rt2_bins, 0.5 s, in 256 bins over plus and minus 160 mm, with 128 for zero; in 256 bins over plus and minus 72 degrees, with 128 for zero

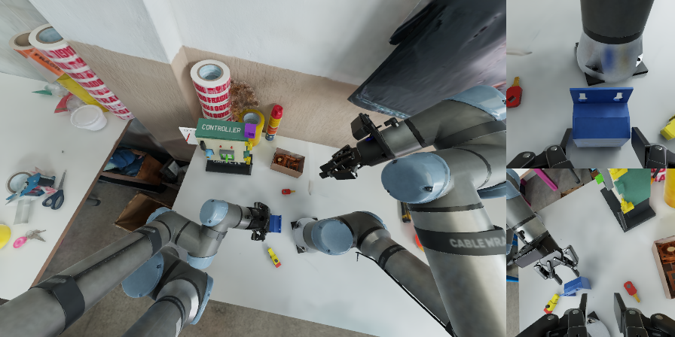R 203 -281 327, -3 55 -84, 76 -53 -37, 33. L 80 -116 82, -17 -64 -75, -97 25 0, 68. Camera 69 6 762, 37 -13 -92, -15 -99 7

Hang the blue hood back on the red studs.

0 128 128 128 128 128 128 158 125 116 114 128 128 128 0
